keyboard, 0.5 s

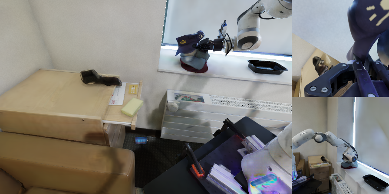R 335 308 923, -92 24 30, 37 76 54, 14. Camera 485, 4 63 77, 100 -6 0

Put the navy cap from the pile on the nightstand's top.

> f2 s1 x14
